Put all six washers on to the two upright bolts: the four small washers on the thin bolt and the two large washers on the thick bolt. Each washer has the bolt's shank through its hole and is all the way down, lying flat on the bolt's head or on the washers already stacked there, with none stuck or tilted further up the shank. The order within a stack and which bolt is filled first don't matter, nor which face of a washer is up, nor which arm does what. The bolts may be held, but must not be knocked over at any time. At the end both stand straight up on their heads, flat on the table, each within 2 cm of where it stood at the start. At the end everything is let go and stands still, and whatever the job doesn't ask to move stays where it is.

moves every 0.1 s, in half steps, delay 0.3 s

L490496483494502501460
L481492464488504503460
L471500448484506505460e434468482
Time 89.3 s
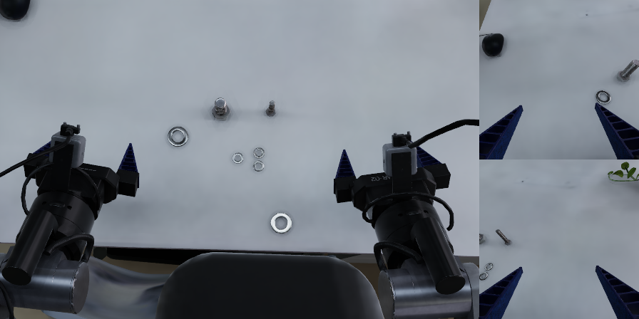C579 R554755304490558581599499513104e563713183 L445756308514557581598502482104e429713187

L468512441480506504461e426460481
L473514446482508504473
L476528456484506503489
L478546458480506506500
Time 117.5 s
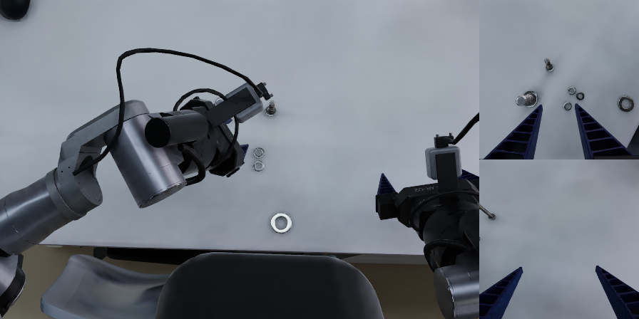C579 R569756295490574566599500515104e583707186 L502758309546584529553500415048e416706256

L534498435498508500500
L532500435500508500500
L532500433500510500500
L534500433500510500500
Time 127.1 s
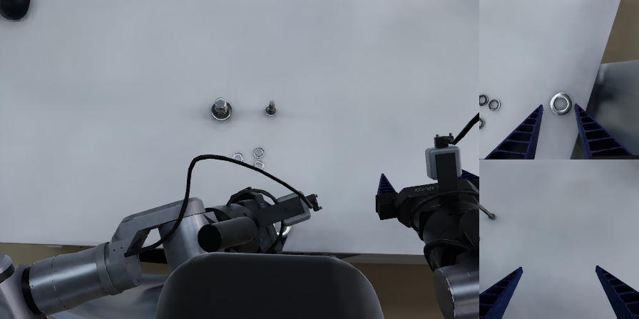C579 R569756295490574566599500515104e583707186 L518776276551584519534500406047e423716242

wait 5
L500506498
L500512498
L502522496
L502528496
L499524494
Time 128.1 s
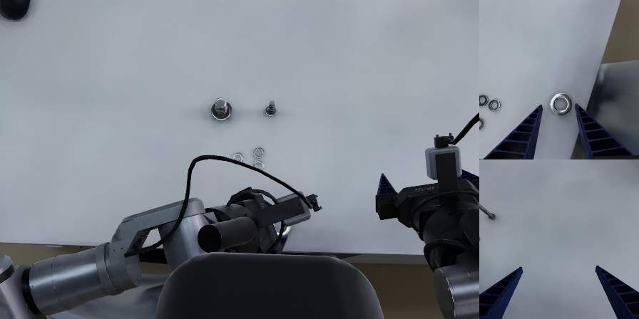C579 R569756295490574566599500515104e583707186 L518777276551584519534500406048e423716242

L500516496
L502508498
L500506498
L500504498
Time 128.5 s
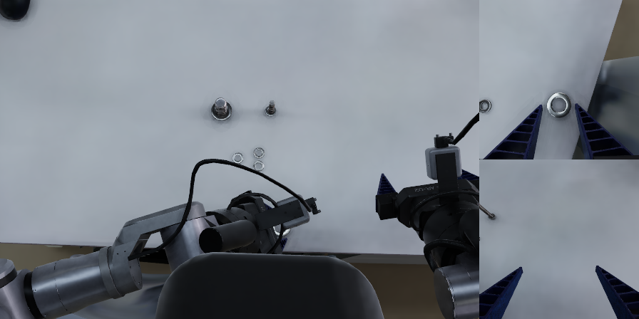C579 R569756295490574566599500515104e583707186 L519781275551584519534500406048e423717241

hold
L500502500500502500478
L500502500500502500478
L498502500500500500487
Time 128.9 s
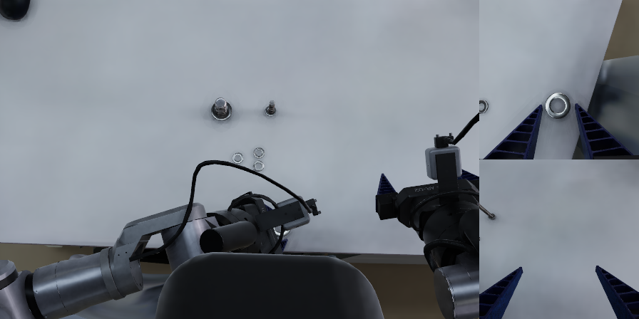C579 R569756295490574566599500515104e583707186 L519782275551584519534500406048e423717241

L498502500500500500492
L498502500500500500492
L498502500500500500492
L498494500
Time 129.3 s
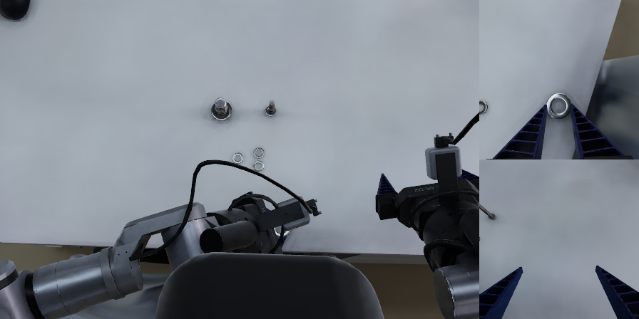C579 R569756295490574566599500515104e583707186 L519782275551584518534500406034e423717241

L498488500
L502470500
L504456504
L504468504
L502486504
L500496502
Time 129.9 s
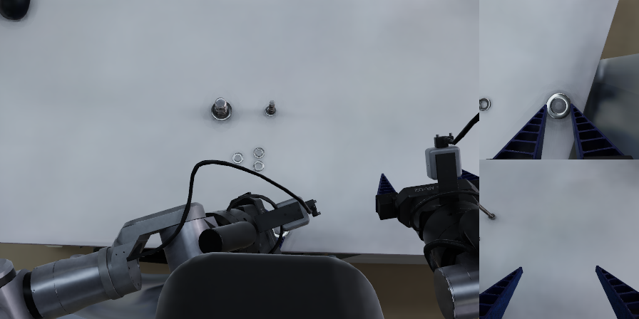C579 R569756295490574566599500515104e583707186 L518779274551584518534500406034e423716241

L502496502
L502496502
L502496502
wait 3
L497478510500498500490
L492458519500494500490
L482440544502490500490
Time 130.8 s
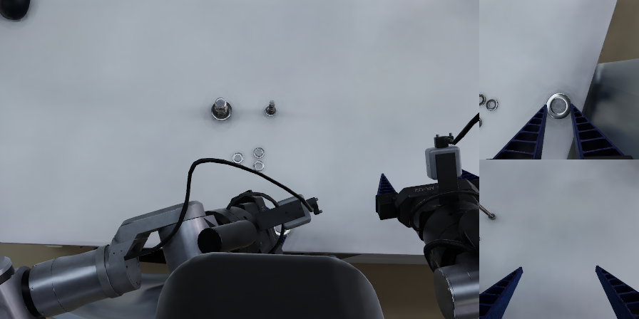C579 R569756295490574566599500515104e583707186 L518776274551584518534500406034e423716242

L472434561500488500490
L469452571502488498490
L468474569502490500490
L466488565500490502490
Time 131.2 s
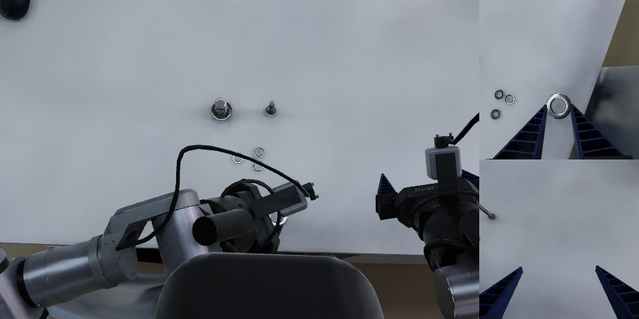C579 R569756295490574566599500515104e583707186 L516767280550584520539499408034e422714245

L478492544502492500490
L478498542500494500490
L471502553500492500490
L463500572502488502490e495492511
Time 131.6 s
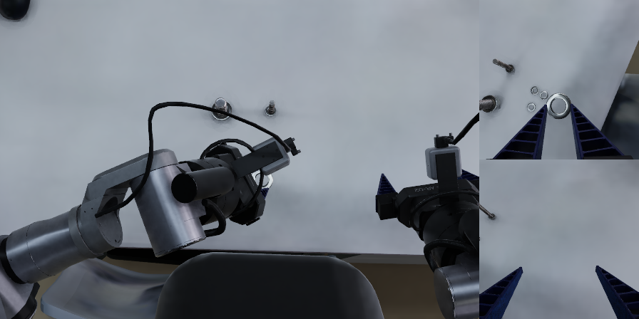C579 R569756295490574566599500515104e583707186 L510762292549584524545499411034e419711250

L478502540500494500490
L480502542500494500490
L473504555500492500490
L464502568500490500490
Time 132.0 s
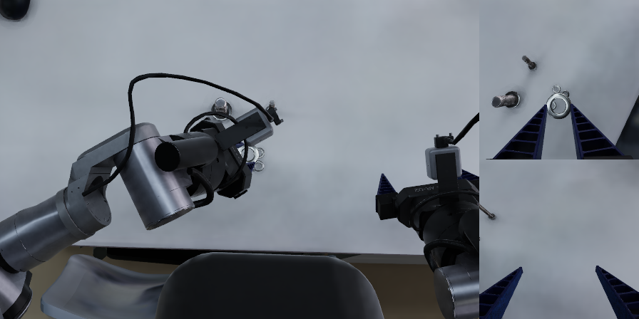C579 R569756295490574566599500515104e583707186 L504761303547584527550500413034e418709253

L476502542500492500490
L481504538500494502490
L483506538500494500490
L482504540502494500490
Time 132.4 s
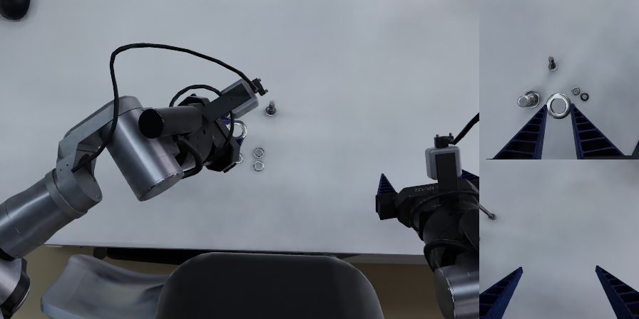C579 R569756295490574566599500515104e583707186 L499761313546584529555499416034e417707255

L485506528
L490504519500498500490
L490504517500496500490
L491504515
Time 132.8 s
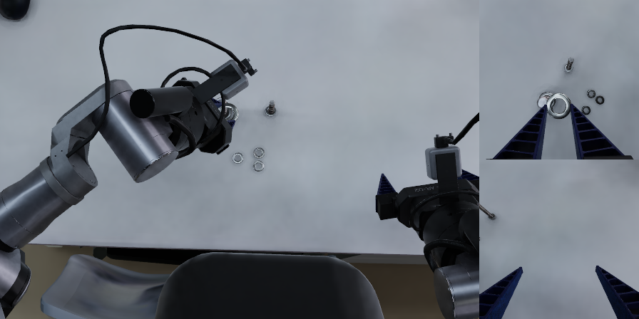C579 R569756295490574566599500515104e583707186 L496762320545584531558500418034e417706257

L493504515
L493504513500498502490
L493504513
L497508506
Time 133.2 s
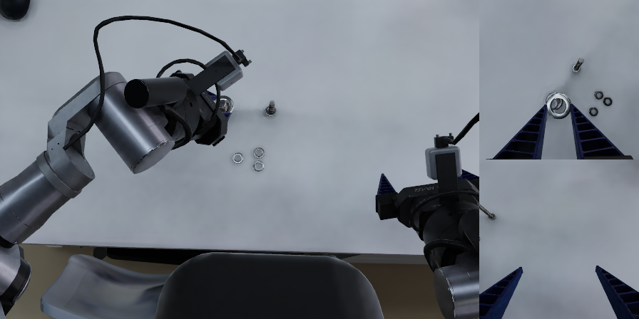C579 R569756295490574566599500515104e583707186 L494763323544584532559500419034e417706258

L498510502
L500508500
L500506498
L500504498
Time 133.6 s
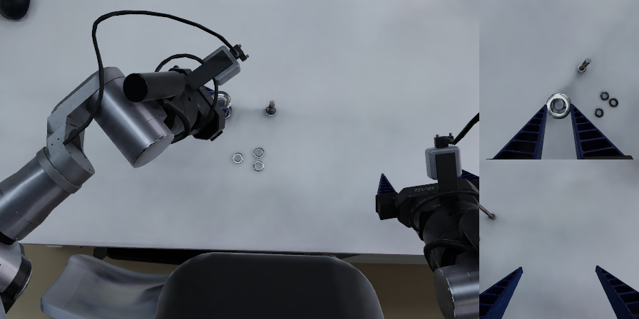C579 R569756295490574566599500515104e583707186 L493764325544584533560500420034e418705258

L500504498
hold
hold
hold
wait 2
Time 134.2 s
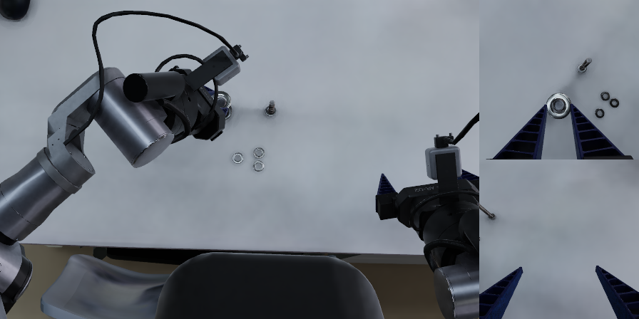C579 R569756295490574566599500515104e583707186 L493764325544584533560500420034e418705258

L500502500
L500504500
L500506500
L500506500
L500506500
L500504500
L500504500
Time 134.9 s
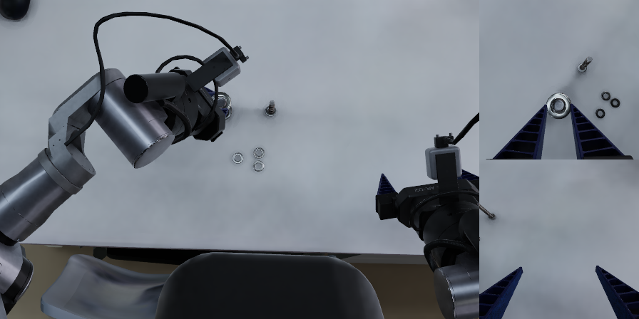C579 R569756295490574566599500515104e583707186 L493765325543584533560500420034e418706258

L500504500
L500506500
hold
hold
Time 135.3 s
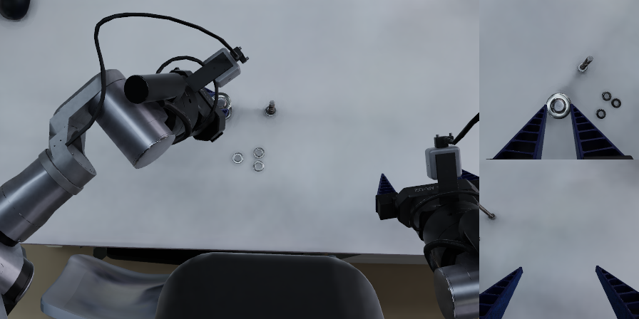C579 R569756295490574566599500515104e583707186 L493766325543584533560500420034e418706258

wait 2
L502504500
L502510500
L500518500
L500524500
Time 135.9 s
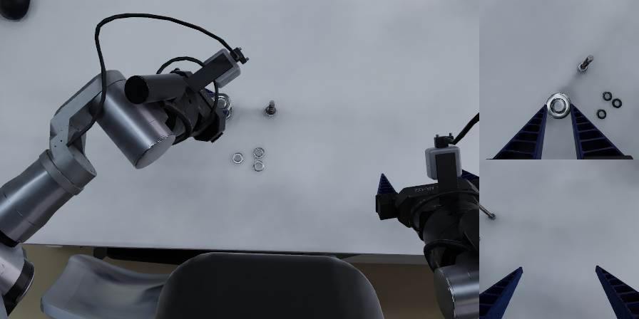C579 R569756295490574566599500515104e583707186 L493767325543584533560500420034e418706258

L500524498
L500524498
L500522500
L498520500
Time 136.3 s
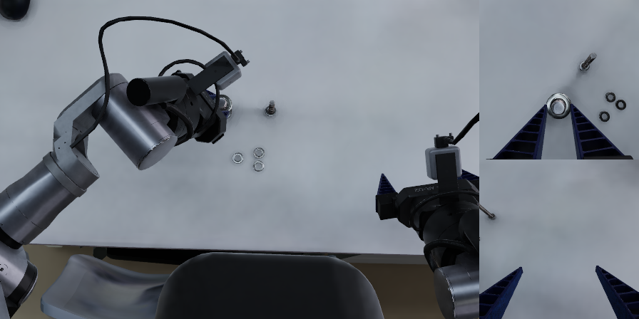C579 R569756295490574566599500515104e583707186 L493770326544584533560500420034e419707257

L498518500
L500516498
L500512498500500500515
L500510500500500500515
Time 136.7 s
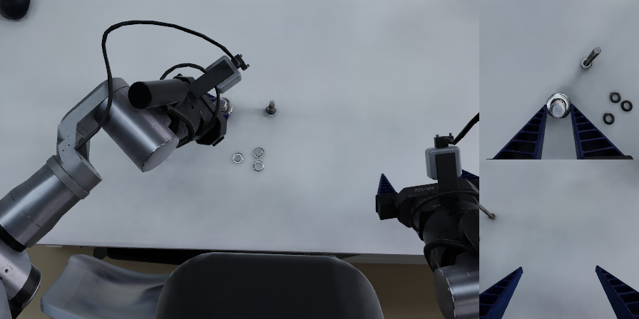C579 R569756295490574566599500515104e583707186 L493775326544584533560500420034e420708256

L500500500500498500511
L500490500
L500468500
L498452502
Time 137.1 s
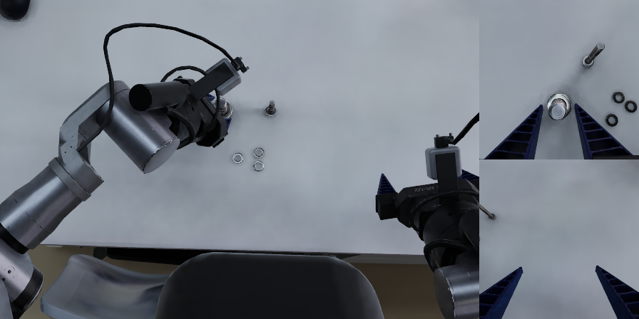C579 R569756295490574566599500515104e583707186 L493777325543584533560500420047e421708256

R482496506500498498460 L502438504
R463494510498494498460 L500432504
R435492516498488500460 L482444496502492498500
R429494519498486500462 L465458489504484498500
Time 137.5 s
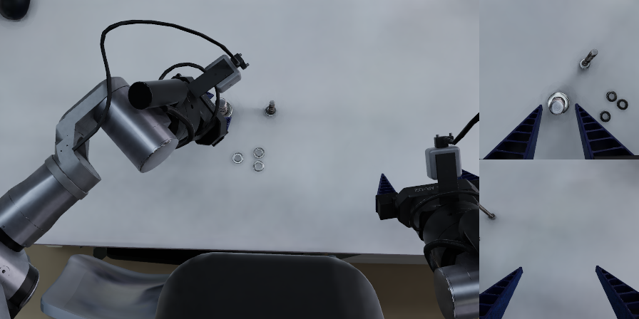C579 R569756294490575566599500515097e583708187 L493771325543584533560500420048e419707256

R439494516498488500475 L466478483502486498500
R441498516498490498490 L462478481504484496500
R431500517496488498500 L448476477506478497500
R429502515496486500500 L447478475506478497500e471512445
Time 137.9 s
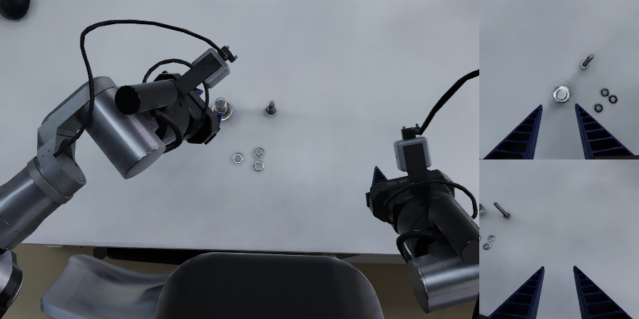C579 R558755297486576563597499522038e581712193 L489761323542583536566500425048e414706254

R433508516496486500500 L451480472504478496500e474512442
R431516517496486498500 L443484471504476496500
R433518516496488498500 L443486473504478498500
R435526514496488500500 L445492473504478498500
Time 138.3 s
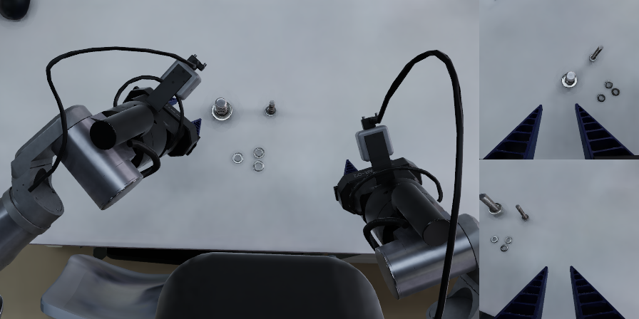C579 R545756300482578559595499530033e577716202 L479757319537581545576501435048e407707245

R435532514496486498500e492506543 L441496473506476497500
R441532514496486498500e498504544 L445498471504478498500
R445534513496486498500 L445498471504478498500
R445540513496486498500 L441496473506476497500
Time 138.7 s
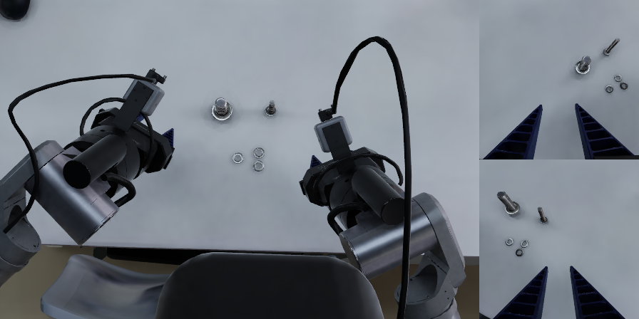C579 R532760303477580555592499539033e573719210 L467755314530579554586501449048e402708233

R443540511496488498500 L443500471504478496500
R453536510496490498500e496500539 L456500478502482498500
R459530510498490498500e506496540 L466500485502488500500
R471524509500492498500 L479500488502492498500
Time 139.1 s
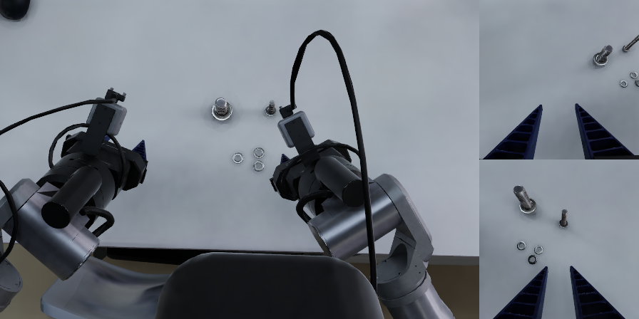C579 R520768305473582550588500547033e571719218 L456755308522576561593501464048e399707219

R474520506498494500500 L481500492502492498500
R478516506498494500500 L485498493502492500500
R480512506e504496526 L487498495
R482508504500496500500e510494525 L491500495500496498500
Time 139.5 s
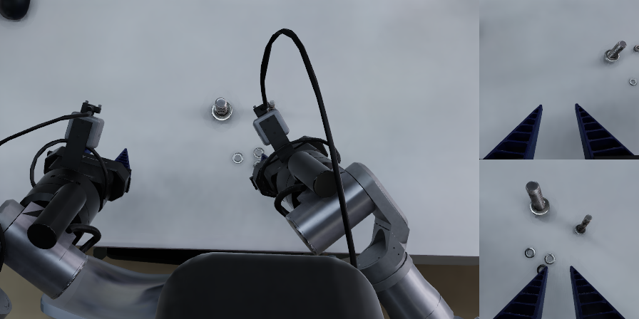C579 R513773307471583547585500552033e570719224 L450755305518576563596500472048e397706212

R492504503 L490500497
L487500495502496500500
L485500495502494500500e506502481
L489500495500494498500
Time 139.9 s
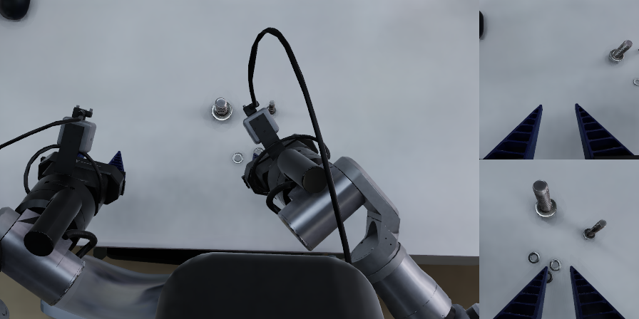C579 R510776307470584546584500555033e570719227 L447755304516575564597500476048e398705208

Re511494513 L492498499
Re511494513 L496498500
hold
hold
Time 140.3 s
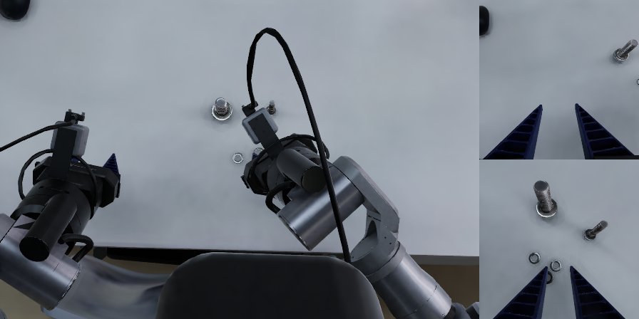C579 R510776308470584546583500555033e570719228 L445756303514575565598500479048e398705205

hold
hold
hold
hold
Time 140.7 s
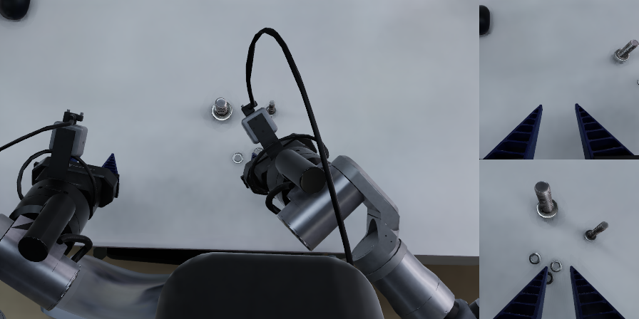C579 R509776308470584546583500555033e572718229 L445755303514575565598500479048e398705205

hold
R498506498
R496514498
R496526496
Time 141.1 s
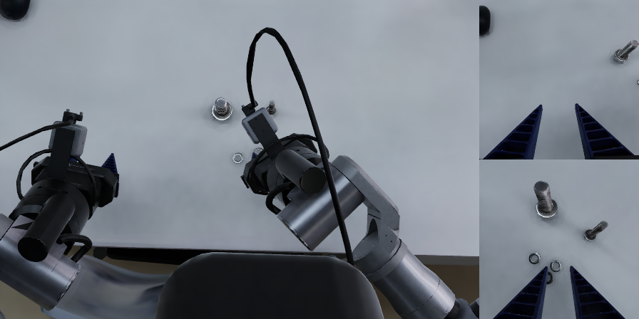C579 R509776308470584546583500555033e572718229 L444755303514575565598500479048e398705205

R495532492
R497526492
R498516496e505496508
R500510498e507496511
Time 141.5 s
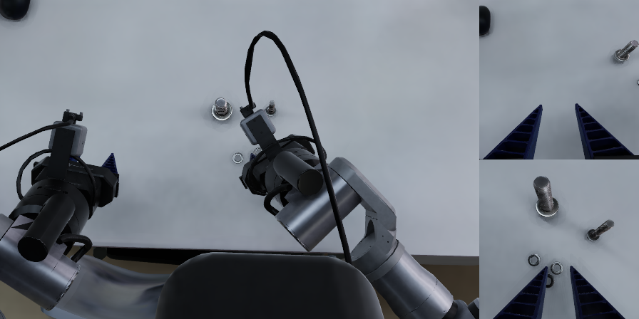C579 R509780308470583546583500555033e571718229 L444755303514575565598500479048e398705205

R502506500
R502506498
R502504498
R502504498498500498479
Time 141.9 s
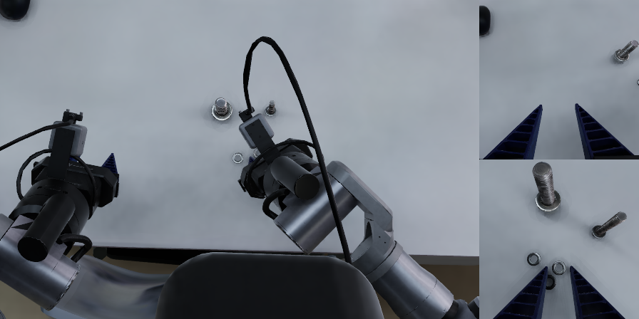C579 R508782307469583546583500555033e572718229 L444755303514575565598500479048e398705205

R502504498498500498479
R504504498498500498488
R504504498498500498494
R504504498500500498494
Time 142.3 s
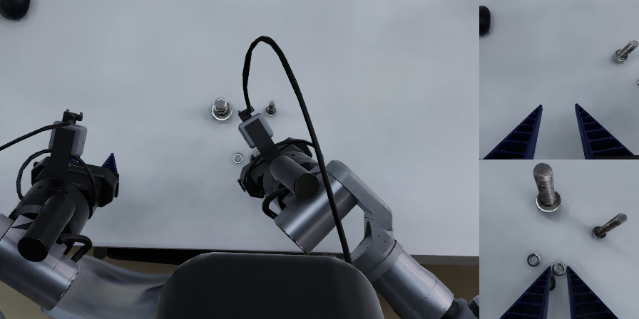C579 R508782307469583546583500555021e572718230 L444755303514575565598500479048e398705205

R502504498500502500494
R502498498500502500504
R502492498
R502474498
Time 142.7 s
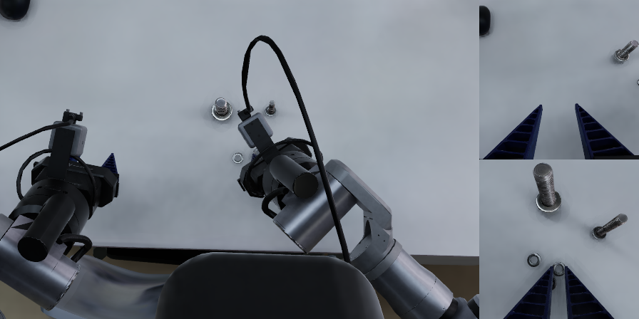C579 R508782307470583546583500555018e572718230 L444755303514575565598500479048e398705205

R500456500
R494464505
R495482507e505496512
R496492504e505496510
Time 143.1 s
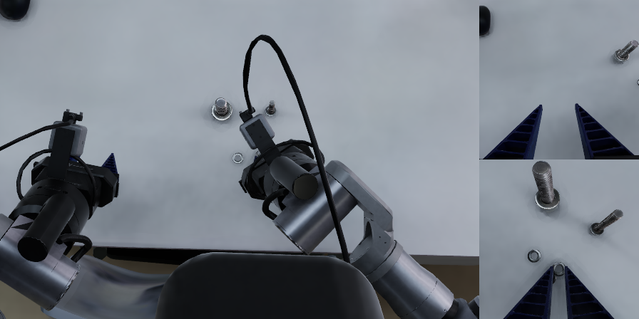C579 R509780306471584545584500555018e572718230 L444755303514575565598500479048e398705205

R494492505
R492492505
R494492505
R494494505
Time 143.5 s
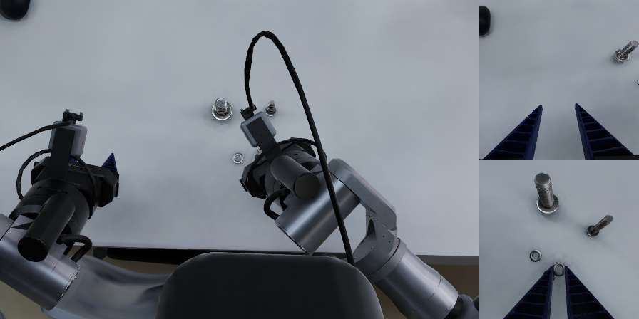C579 R509778306471584545584500554018e573717231 L444755303514575565598500479048e398705205

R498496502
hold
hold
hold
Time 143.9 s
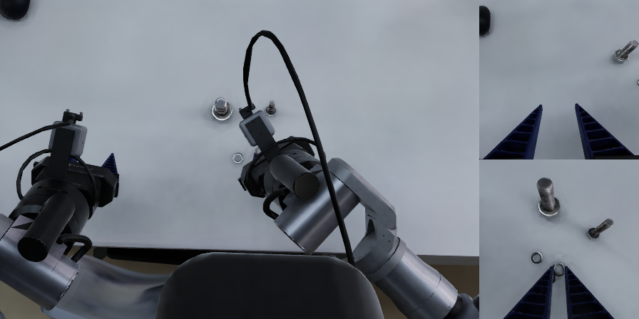C579 R509777307470584546584500555018e573717231 L444755303514575565598500479048e398705205

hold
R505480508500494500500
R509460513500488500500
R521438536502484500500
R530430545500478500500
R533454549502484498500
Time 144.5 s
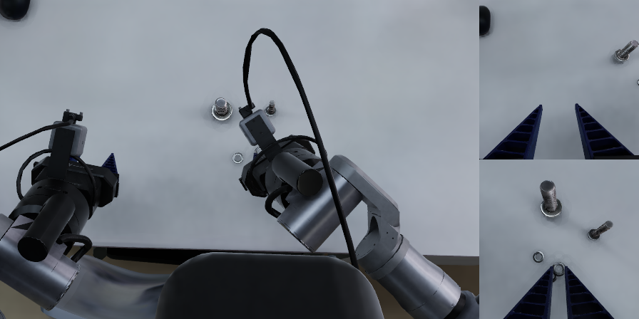C579 R509775307468584544582501557018e575716233 L444755303514575565598500479048e398705205

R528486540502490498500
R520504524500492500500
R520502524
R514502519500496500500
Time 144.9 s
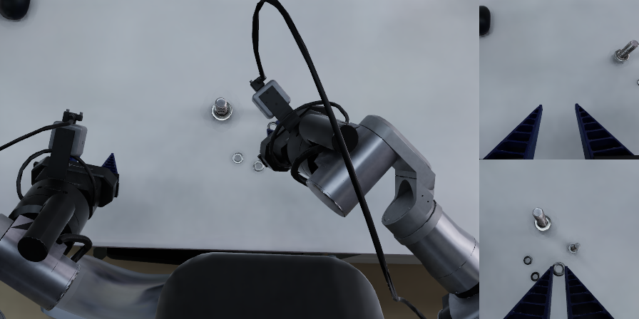C579 R514764315463584540574500568018e581711241 L444755303514575565598500479048e398705205

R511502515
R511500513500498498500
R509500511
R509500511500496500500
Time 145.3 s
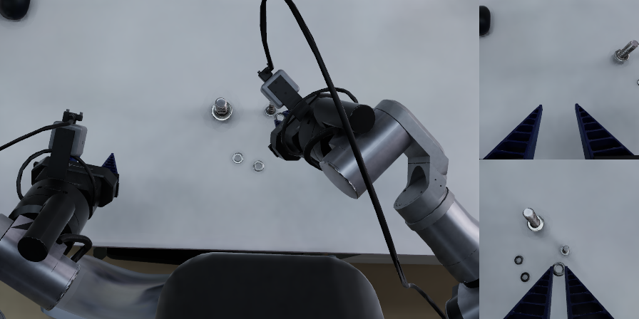C579 R517765319461584538571501571018e583709244 L444755303514575565598500479048e398705205

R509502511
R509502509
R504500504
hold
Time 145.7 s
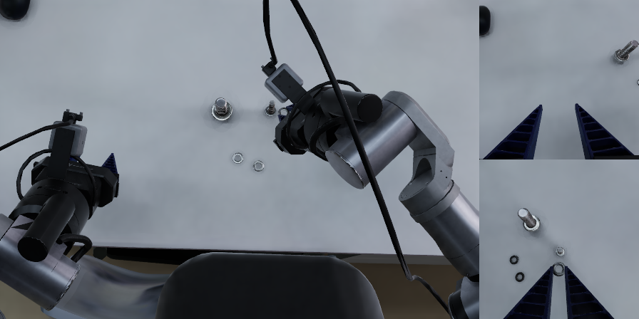C579 R518765321460584537569500572018e583708245 L444755303514575565598500479048e398705205

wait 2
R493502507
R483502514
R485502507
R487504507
